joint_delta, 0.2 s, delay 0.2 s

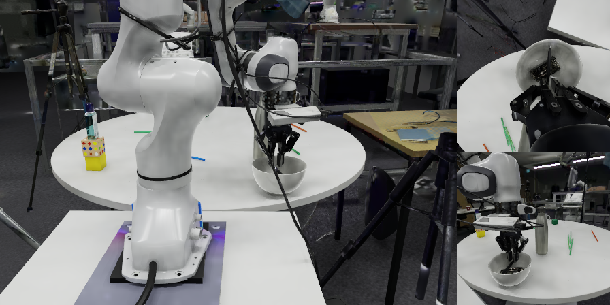R joints -26 0 -16 -156 3 156 -61, 296 -268 81, 0 -1 -100, -29 96 -1, 20. Camera -728 -139 478, 94 1 -34, 1 -100 0

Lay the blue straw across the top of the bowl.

R501463499508486458512510
